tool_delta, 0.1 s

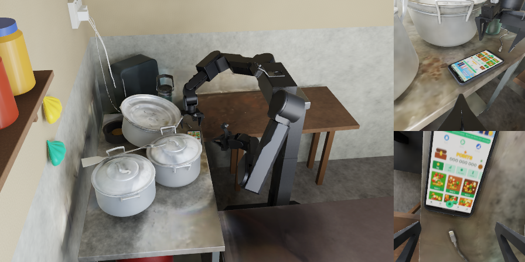R -36 1219 1842, 1 99 -11, -96 -3 -28, 99. L 91 1189 1644, -83 33 45, 48 1 88, 0. Camera 1268, 0 56 83, 100 0 0

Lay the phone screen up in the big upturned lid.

R532495507500503510501 L506499496499502499500
